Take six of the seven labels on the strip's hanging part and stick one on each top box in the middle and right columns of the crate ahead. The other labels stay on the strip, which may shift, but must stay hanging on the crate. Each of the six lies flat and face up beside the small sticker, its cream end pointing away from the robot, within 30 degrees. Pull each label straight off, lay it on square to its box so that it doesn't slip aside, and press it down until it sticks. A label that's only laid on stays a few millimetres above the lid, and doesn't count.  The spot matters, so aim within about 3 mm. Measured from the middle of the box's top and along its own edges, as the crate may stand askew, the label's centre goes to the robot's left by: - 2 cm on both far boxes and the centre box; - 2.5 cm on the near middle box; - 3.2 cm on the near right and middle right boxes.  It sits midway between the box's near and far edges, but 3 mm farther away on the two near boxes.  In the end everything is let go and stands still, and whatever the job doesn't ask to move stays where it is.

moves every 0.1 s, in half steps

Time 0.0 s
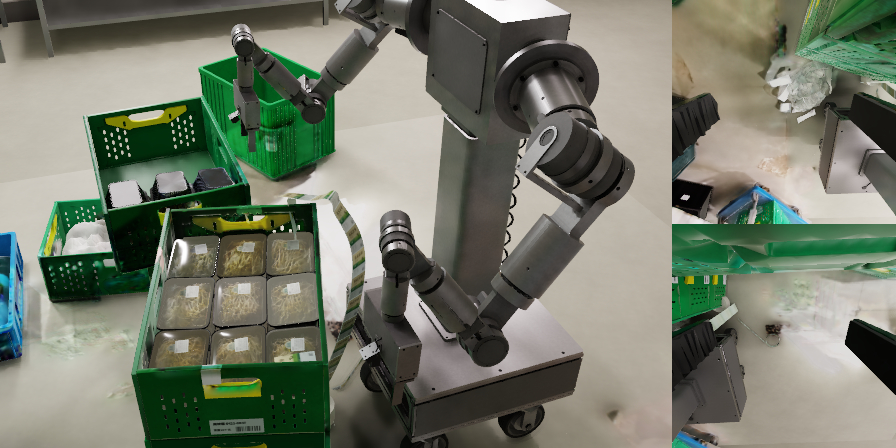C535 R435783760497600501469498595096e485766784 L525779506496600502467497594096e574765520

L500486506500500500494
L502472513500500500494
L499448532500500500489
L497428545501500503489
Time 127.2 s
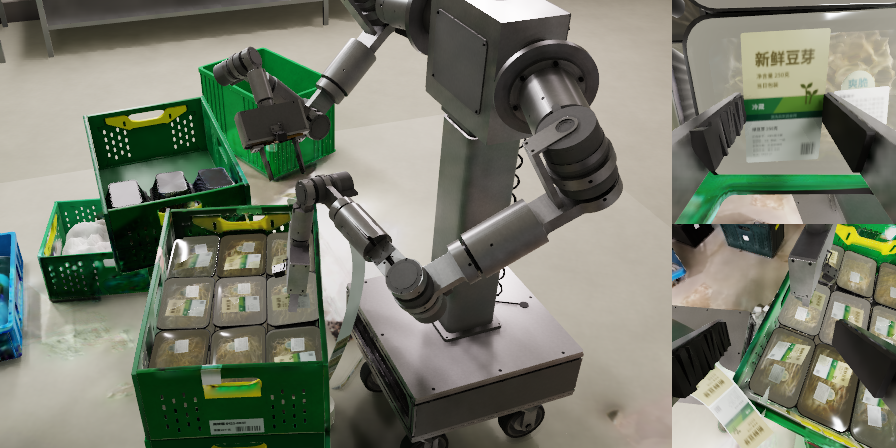C535 R472743645529573438410500457076e486750726 L475799590488599500495499600053e536736530

hold
L500500500500500500515
L500500500500500500515
hold
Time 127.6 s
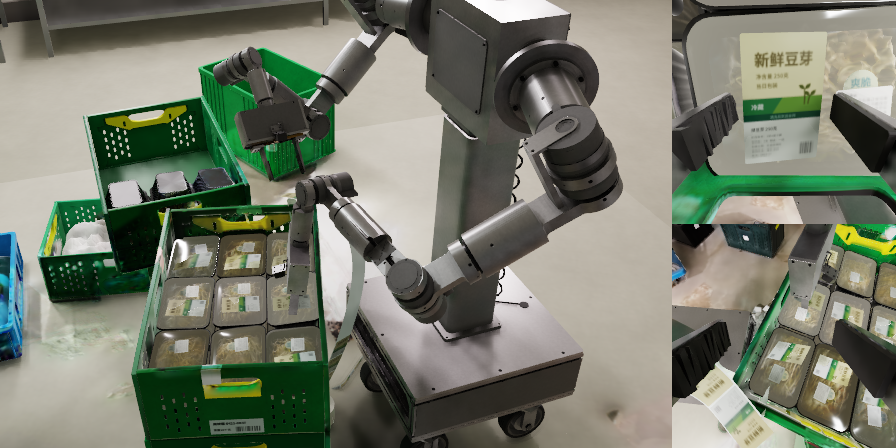C535 R472743645529573438410500457076e486750726 L476799590488599500495499600068e536736530

hold
L494490500
L487482500
L485480499
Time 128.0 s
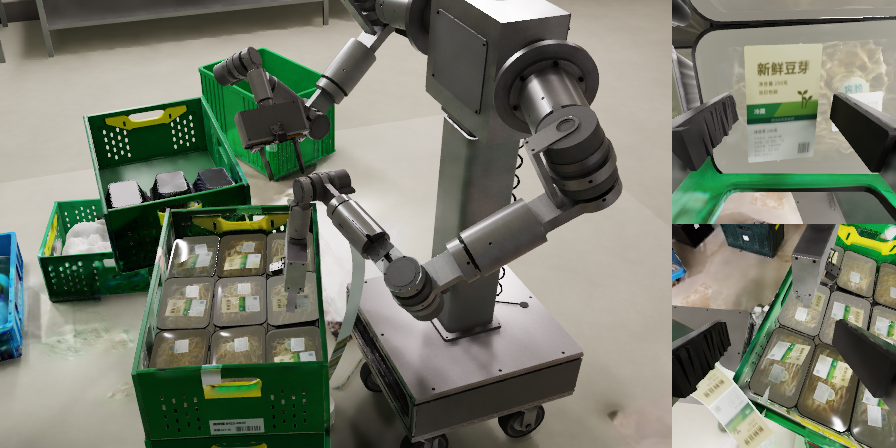C535 R472743645529573438410500457076e486750726 L474797590488599500495499600068e535735531

L485480499
L490488499
L498496499
hold
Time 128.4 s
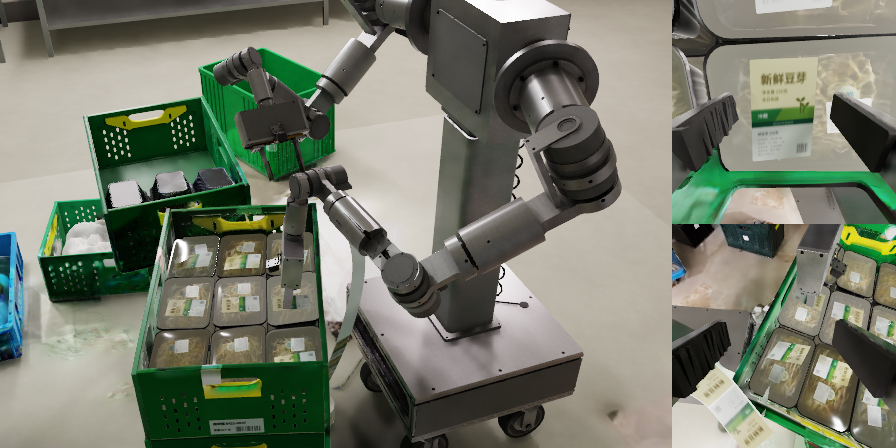C535 R472743645529573438410500457076e486750726 L472795590488599500496499600068e534733531

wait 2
L498500499500500500494
L498500499500500500494
L501500498500500500489
L499500497500500500489
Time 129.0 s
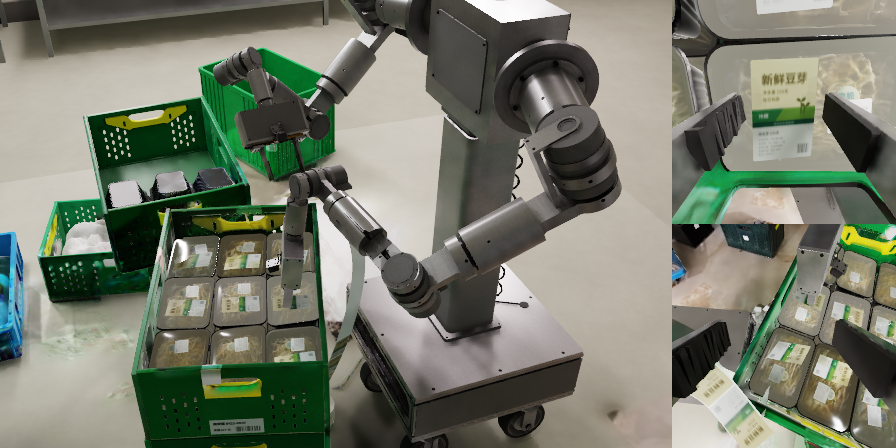C535 R472743645529573438410500457076e486750726 L472795590488599500496499600055e534733531

L498508499500500500489
L502516501500500500489
L503520499500500500489
L503522499500500500489
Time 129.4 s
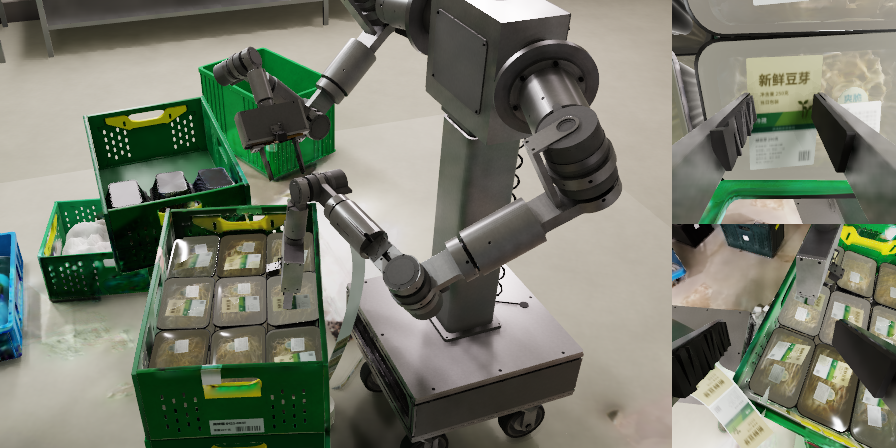C535 R472743645529573438410500457076e486750726 L473798590488599500495499600039e535734531

L503520499498500499490
L503518499498500499494
L500510500
hold
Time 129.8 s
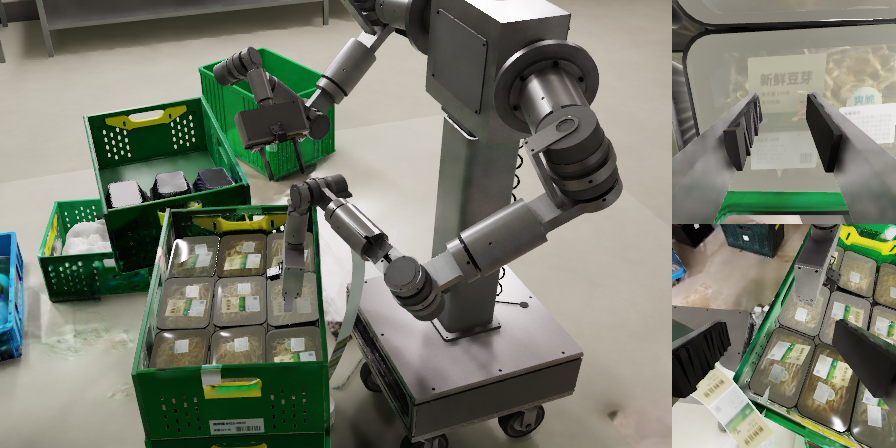C535 R472743645529573438410500457076e486750726 L473801590488599500495500600032e536735532

hold
hold
L500486500
L498470499
L494434500
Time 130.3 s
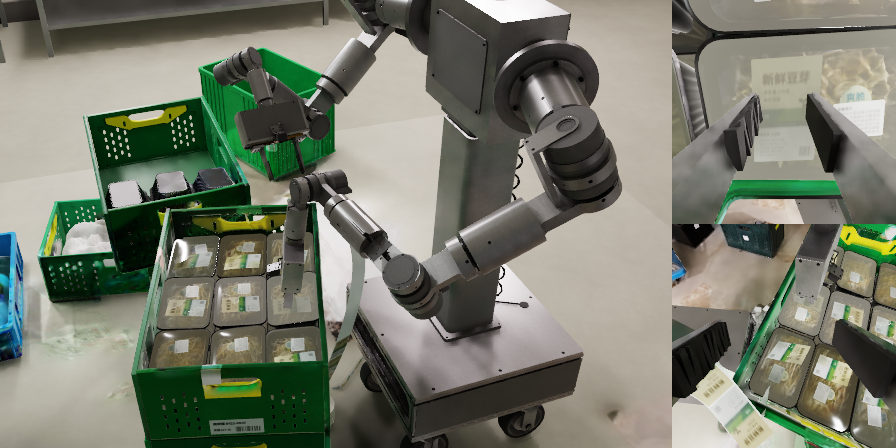C535 R472743645529573438410500457076e486750726 L473796590488599499496500600032e534733531

L490404499
L494384498
L501372496
L527396490501500503540e491482495
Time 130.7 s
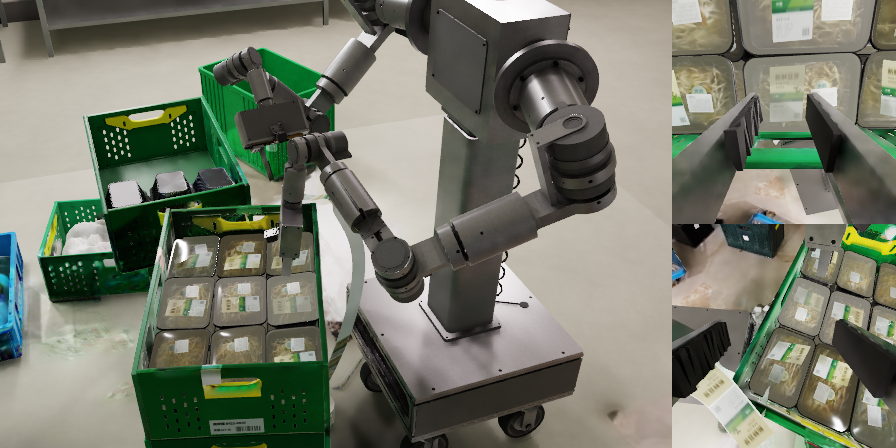C535 R472743645529573438410500457076e486750726 L474771589488599499496500600045e529724531

L554422485501500503540e505506487
L546454489502500501519
L529474491500500500505
L515490495
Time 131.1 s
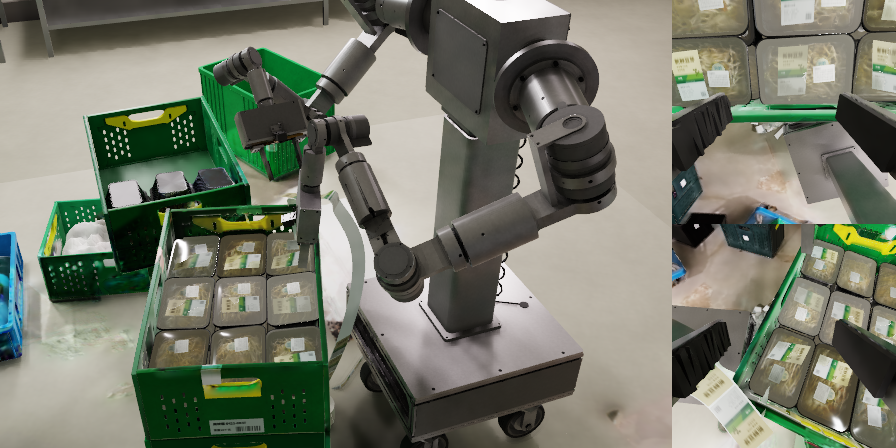C535 R472743645529573438410500457076e486750726 L482761587488599500496500600076e529724528

L501498498
hold
hold
hold
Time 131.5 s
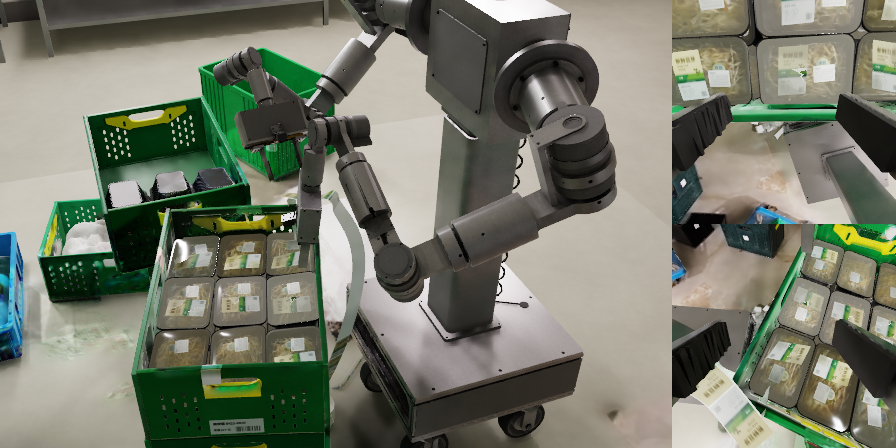C535 R472743645529573438410500457076e486750726 L483761587488599500496500600076e529724528

hold
hold
hold
hold
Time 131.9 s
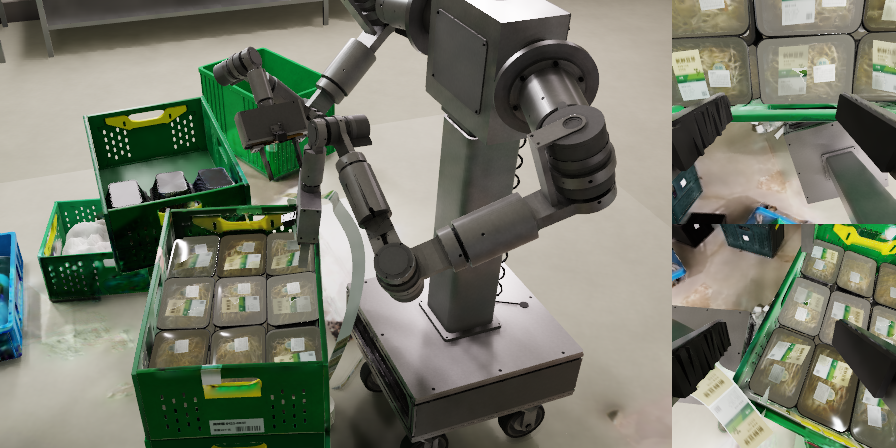C535 R472743645529573438410500457076e486750726 L482761586488599499496500600076e529724528

hold
hold
hold
hold
